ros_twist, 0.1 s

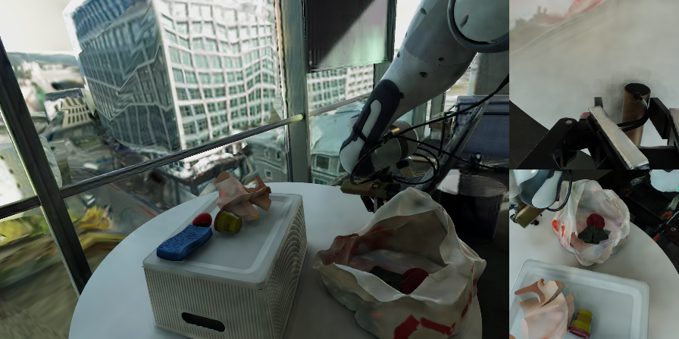R 563 -247 31, -19 -19 -96, 98 4 -20, 46. Camera 175 449 498, 80 -50 -34, -56 -82 -11

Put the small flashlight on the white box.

twist: {linear: {x: 0.000, y: 0.000, z: 0.000}, angular: {x: 0.00, y: 0.00, z: 0.00}}
gripper: {position: 0.006}
